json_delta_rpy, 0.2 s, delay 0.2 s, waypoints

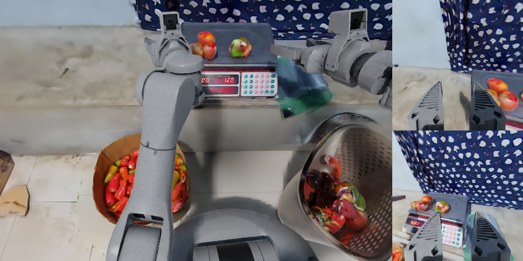R 719 -221 685, 85 11 -52, 12 -99 -2, 101. L 818 142 654, 88 15 -46, 13 -99 -8, 94. Base. Camera 256 100 1117, 45 -5 -89, -10 -99 0

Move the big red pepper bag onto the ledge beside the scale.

{"right": {"position": {"x": -0.1, "y": 0.0, "z": -0.3}, "rotation": {"roll": 0.0, "pitch": 0.0, "yaw": -0.5}, "grip": 0.85}, "left": {"position": {"x": 0.0, "y": 0.0, "z": -0.1}, "rotation": {"roll": -0.4, "pitch": 0.3, "yaw": -0.8}, "grip": 0.79}, "base": {"forward": 0.1, "left": 0.0, "turn_left": -1.1}}
